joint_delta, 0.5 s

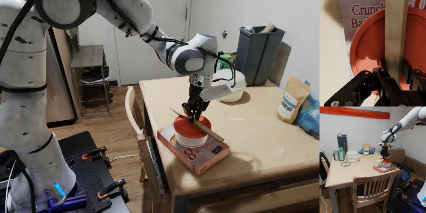R joints -11 17 2 -117 -3 129 -99, 569 -98 144, -6 -2 -100, -100 -1 6, 28. Camera 70 -615 688, 44 70 -56, 85 -53 0

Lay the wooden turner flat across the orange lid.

R486464501443521552471472
